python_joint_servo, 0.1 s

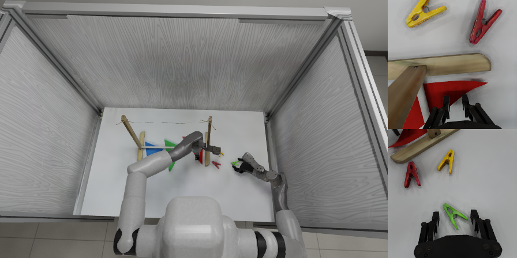R joints -8 38 -8 -85 8 11 47, 400 -239 25, 47 61 -64, 79 -62 0, 53. L joints -62 8 87 -61 -2 50 -61, 441 -4 25, 0 -9 -100, -100 3 0, 21. Camera 64 11 1317, 40 1 -92, 3 -100 0
right.servo_j([-0.145, 0.663, -0.134, -1.490, 0.136, 0.197, 0.824])
right.gripper.move(0.053)
left.servo_j([-1.076, 0.139, 1.527, -1.065, -0.032, 0.872, -1.068])
left.gripper.move(0.021)

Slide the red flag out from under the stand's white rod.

right.servo_j([-0.141, 0.658, -0.139, -1.477, 0.132, 0.186, 0.822])
right.gripper.move(0.052)
left.servo_j([-1.067, 0.134, 1.528, -1.054, -0.032, 0.864, -1.060])
left.gripper.move(0.020)
